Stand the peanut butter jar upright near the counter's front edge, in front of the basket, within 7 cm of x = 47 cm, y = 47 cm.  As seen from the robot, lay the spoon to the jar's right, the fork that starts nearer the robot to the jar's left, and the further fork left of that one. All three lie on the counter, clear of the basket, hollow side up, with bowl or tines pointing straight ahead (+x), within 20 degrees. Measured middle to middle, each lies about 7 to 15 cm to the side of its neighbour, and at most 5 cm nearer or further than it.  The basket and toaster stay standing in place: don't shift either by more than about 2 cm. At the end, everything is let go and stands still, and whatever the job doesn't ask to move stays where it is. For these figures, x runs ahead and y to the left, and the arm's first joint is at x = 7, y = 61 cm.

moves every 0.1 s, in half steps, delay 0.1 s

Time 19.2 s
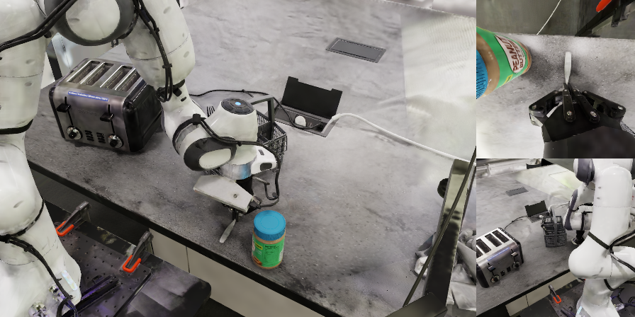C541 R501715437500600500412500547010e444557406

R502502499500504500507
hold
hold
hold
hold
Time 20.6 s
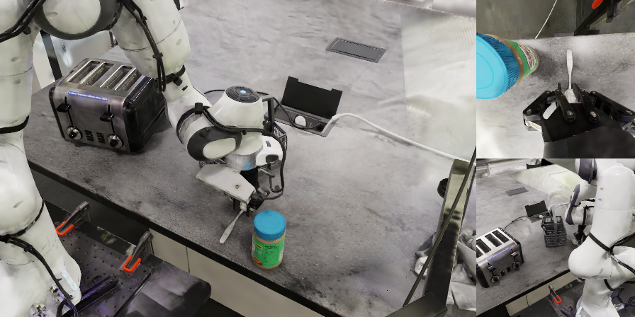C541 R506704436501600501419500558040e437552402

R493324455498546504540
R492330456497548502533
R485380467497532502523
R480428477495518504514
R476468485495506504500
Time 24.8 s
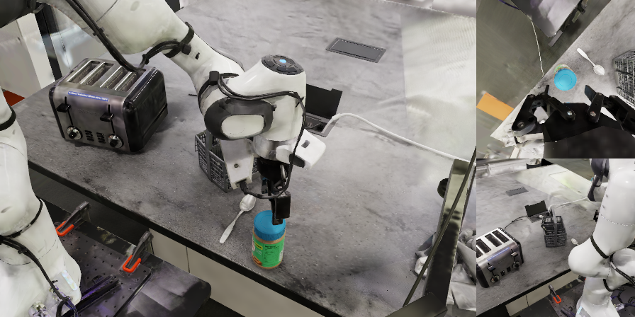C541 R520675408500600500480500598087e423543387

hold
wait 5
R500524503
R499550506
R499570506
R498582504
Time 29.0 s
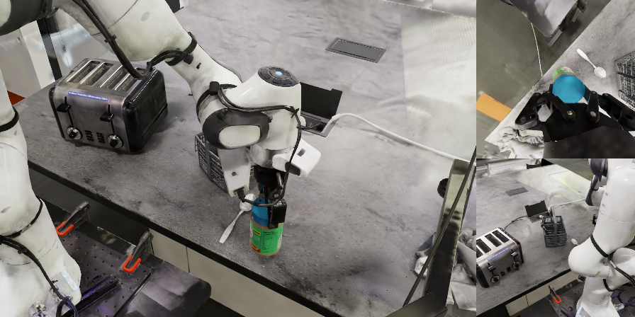C541 R518681410500600500479500598071e427544389

R503504500
R504504499
R504504499
R504504499
R504504499
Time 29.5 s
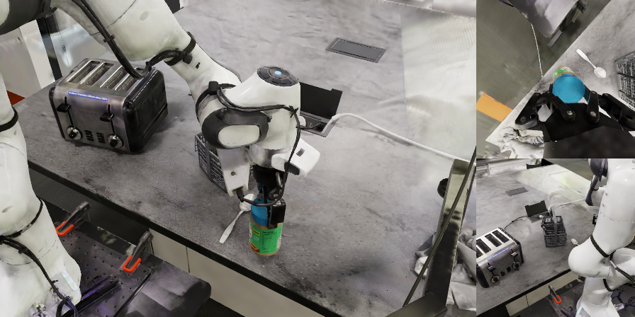C541 R518681410499600500480500598071e426544389

R504504502
R504504502
R504504502
R506502501
R506502501
R506500501
R506500501
R506498501
R496498511499492498490
R484498522499486498490
R461496542502474499490
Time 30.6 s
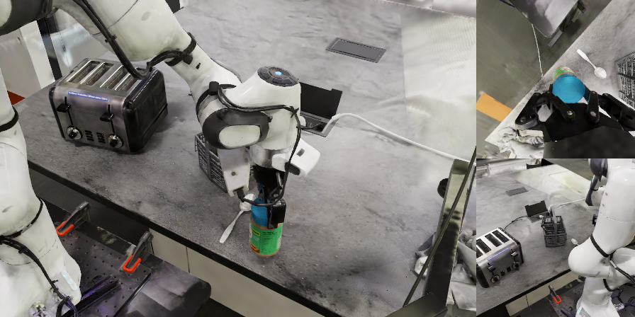C541 R518681410499600500478500598071e426544389

R442496559502464499490
R437494556502464499490
R425490557502460499490
R422488557503456498490
R426486549503460498490
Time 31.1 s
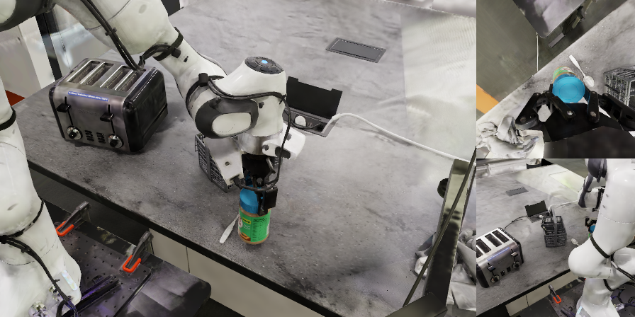C541 R511682420498600498461501592071e424544390

R424488553505458496490
R423490554505456496490
R429492549505460496490
R426496551505458496490
R424500553505456496490
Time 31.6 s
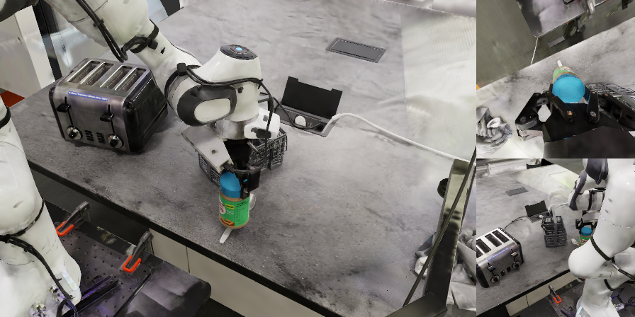C541 R499682432498600498440500580071e419542391

R431500548505460496490
R429502552505458496490
R426504554505458496490
R432502549505460496490
R434504548505462496490
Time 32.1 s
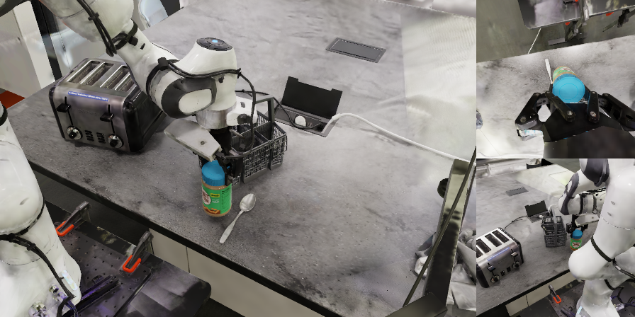C541 R488684443498600498422500563071e416542392

R436502544505462496490
R453516528503472498490
R470528513503482498490
R484534499503490498490
R492540493503494498490
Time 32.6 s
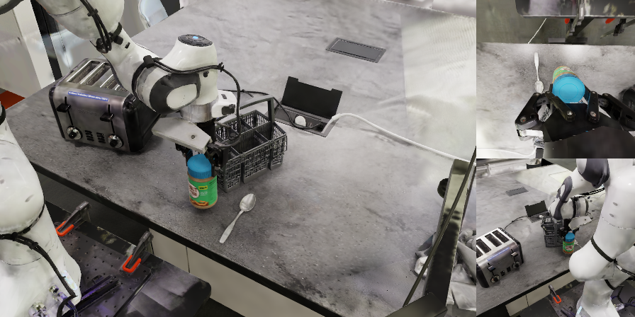C541 R479686450499600499413500549071e415542394

R495534494503494498490
R498528494503494498490
R498518494503494498490
R498512494
R498506494
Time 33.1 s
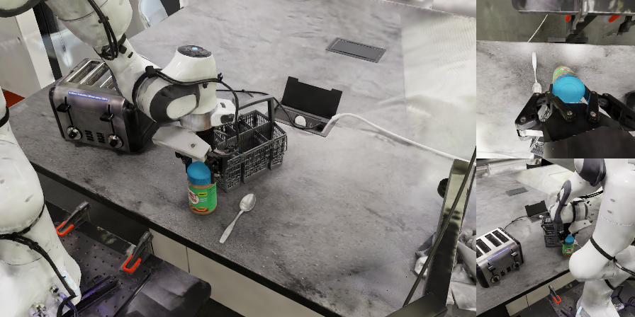C541 R479692451499600499413500549071e419543397

R497506492
R497504492502496499516
R497504492502496499516
R497504492502496499516
R496504491502498499510
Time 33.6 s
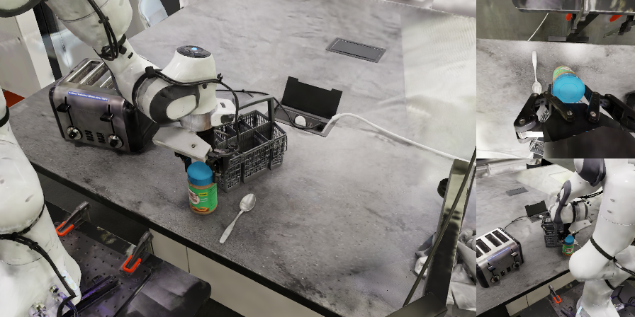C541 R479692451500600500412500547082e419543397

R493504490
R494504492
R495500496
hold
R498496501
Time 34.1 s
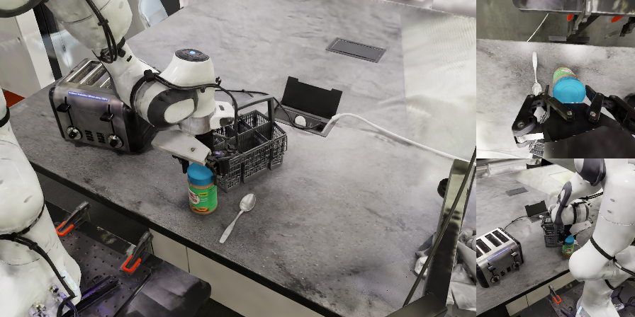C541 R478693450500600500412500547087e419543397

hold
hold
R499478498
R499458498
R487436515502496499500
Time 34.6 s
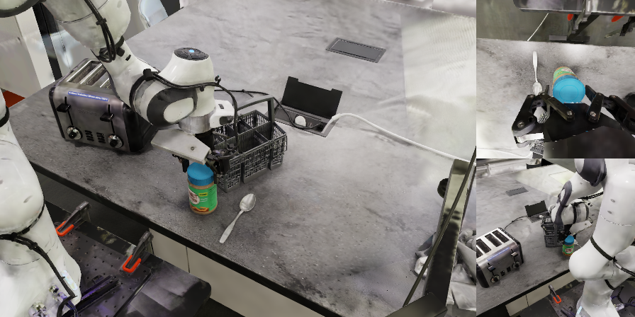C541 R479691450501600501412501547087e417543396

R471420532505492496500
R454426552510486493500
R441440565513482490500
R436458564513482490500
R435468570514480489460
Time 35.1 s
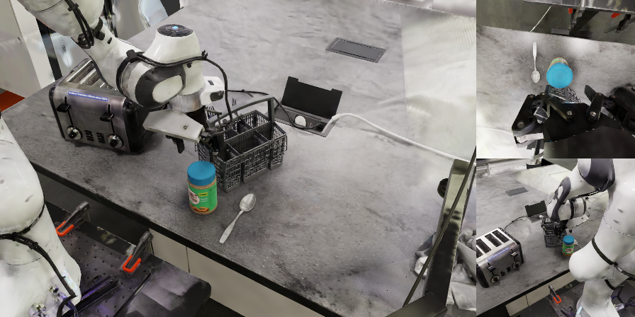C541 R475680458507600506408504540087e408540390

R442474572517480489460
R446476571516482491462
R460482553512488493473
R467484545511490494483
R470486540509492496493
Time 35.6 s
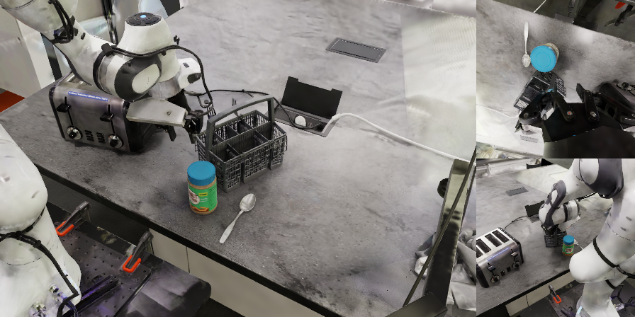C541 R467675469514598515405509529049e402540388

R470488540509492496500
R471490537510494497500
R474490535509496498500
R476492528507496500500
R478492527507498500500
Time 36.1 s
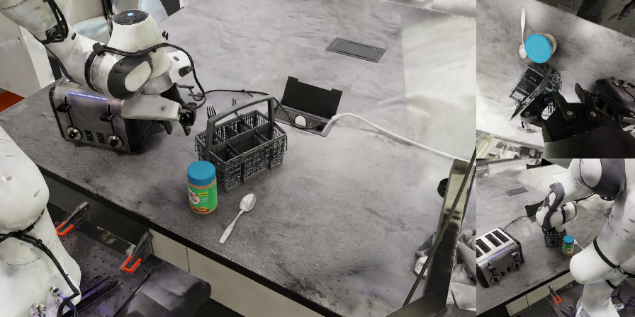C541 R463673474517597520404512524046e401540387

R478492527507498500500
R478494527506498501500
R478494524506498501500
R483496521
R485498517
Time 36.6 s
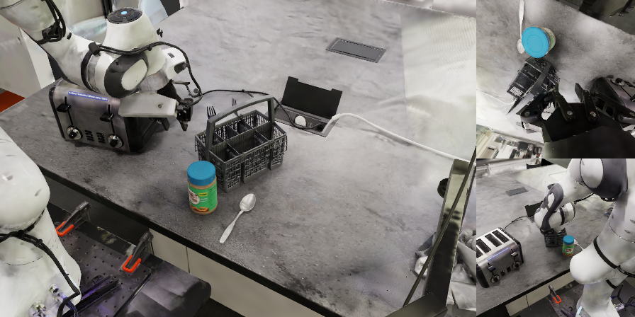C541 R461672477518596522403513521046e400540387

R487498512
R488500511
R488500511
R488498511
R490500510
R495500506
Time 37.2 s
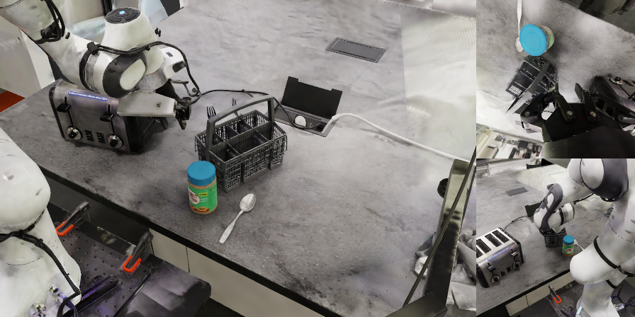C541 R460671478518596523403513521046e400540387

hold
hold
hold
hold
hold
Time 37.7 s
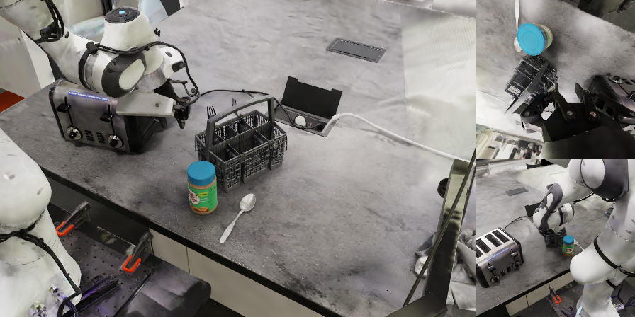C541 R460671478517596524403512522046e400540387

hold
hold
R507498512e509500506
R525488539503496500500e529502518
R553480570507494500500e554504534
R586478593508490497500e574510557
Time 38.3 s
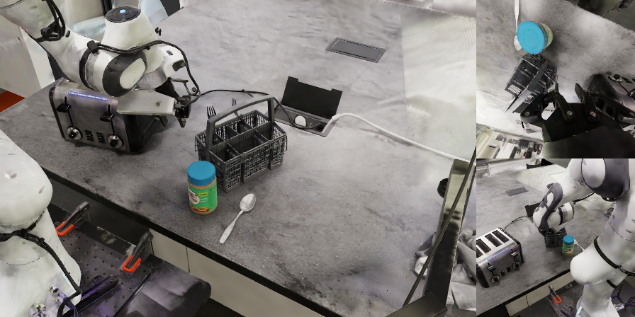C541 R461670480517595526403511522046e401540387

R614484600504486492500e581516579
R622494588500486487500e573520590
R605504568496488488500e555520582
R570512545496490491500e537516562
R539514528495492494500
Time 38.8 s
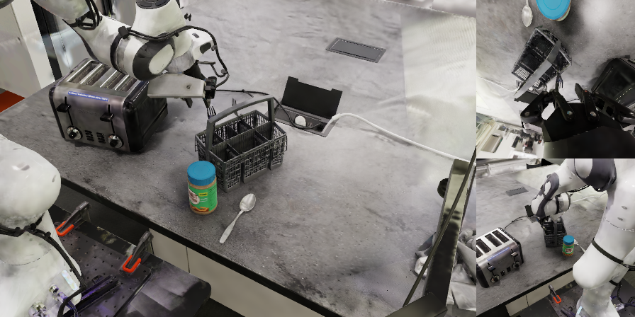C541 R477665494519593531403513520046e411541395

R519510515496492495500
R512506509496492495500
R512504506496492495500
R512504503496494495500
R512504503496496498500
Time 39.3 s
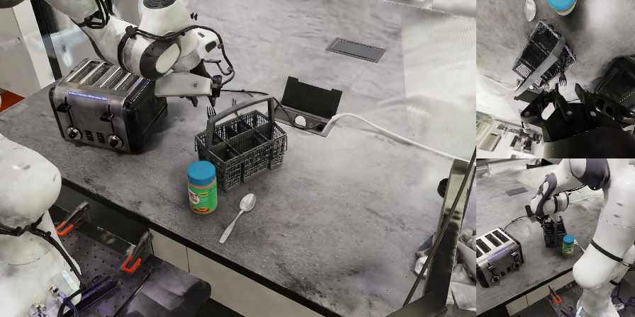C541 R479666496520593531403515518046e413542398

R510504503
R504504502
hold
hold
R498500497
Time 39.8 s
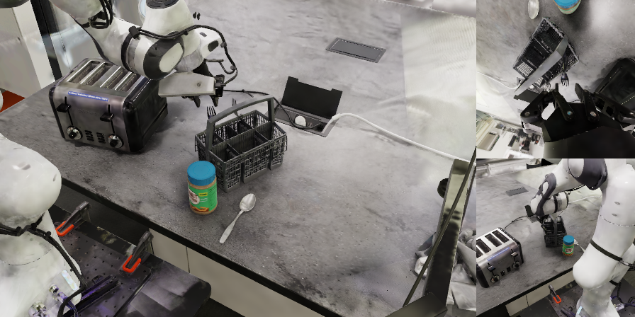C541 R481667497520593530403516516046e414543400

R498498497
R498498497
R498498497
R498498497
R498498497
R498498497
R499498498
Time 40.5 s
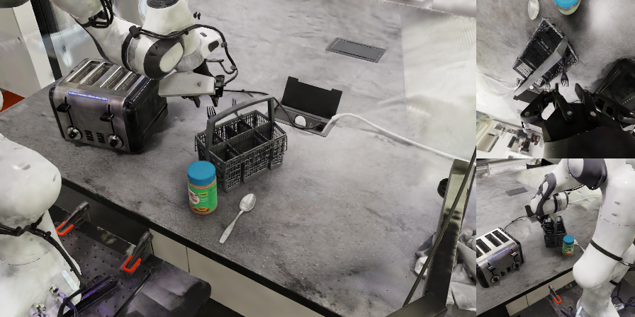C541 R481667497520593529403516516046e414543400

R501514504502500499500
R502532513
R507550520
R512562526
R514562532
R515560533
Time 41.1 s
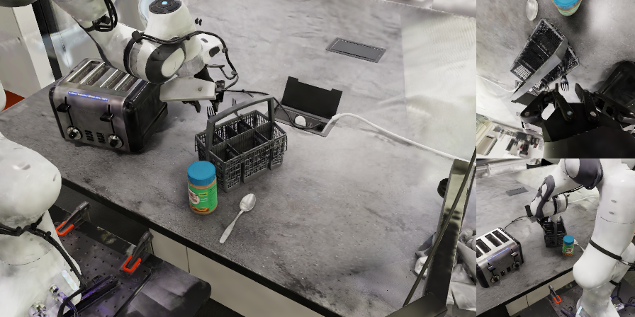C541 R481672497520594528403516516046e415544403

R514552532
R515544529
R514534525
R511528522
R511520517
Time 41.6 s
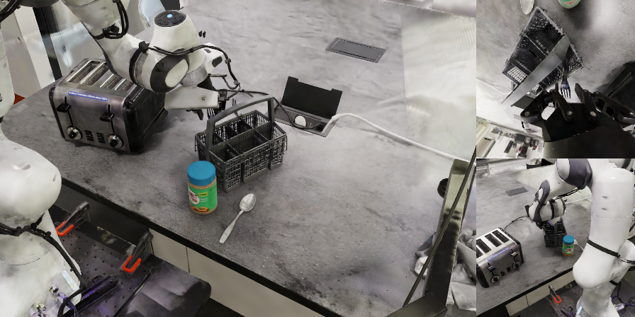C541 R482680500520594528402516515046e419547411

R509516516
R508512514
R507510512
R506504508
R504500505
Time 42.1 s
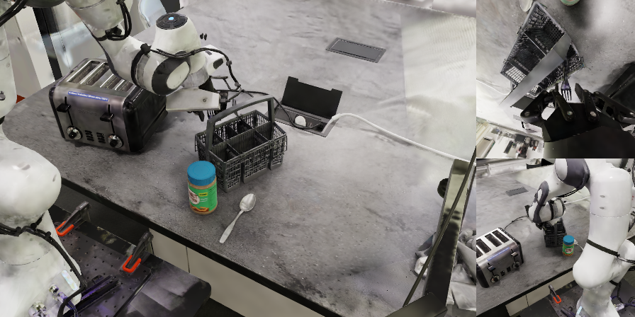C541 R483681501520594528402516515046e420548413

R502502503503500498460
R501502502503500498460
R501502502503500498460
R501502502503500498468
R501502502503500498474
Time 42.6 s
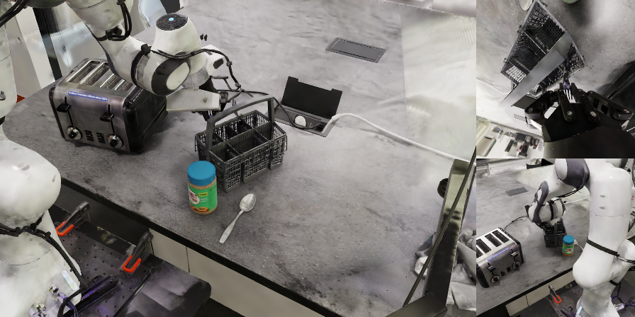C541 R483681501520594528403516516025e420548413

R501502502503500498475
R500502500502498499475
hold
R499502498
R498502497
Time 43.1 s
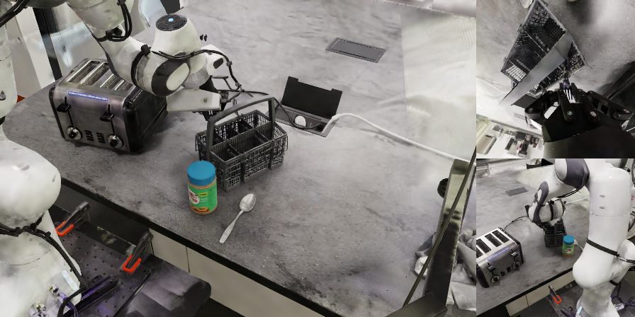C541 R483681502521593529403517515025e420548413

R498502497
R496486498
R493468498
R493434500
R490400503
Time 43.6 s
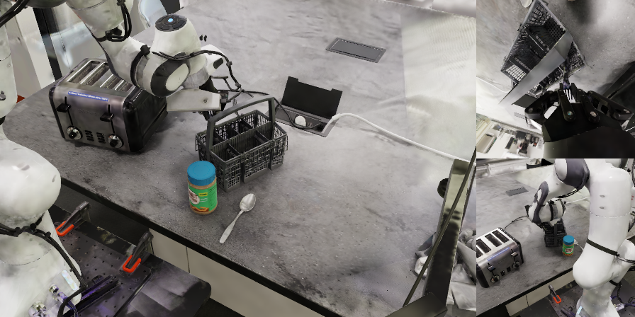C541 R483680502521593530403517515025e420548412

R486364505
R486342508
R486330508
R488330507497506502490
R492380499496506501490
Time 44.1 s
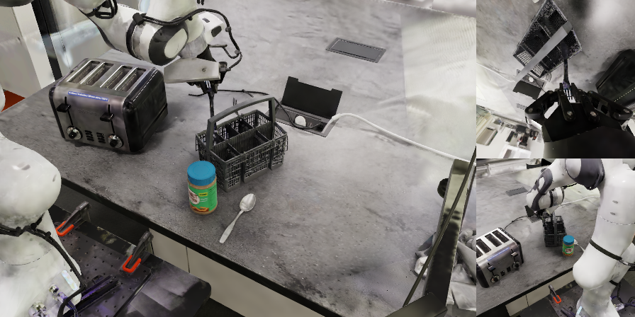C541 R482658506520592532402517513025e414543401

R494428492494506502490
R496472488492506503490
R497492490492506503490
R498494491494506502490
R500494493494506502490
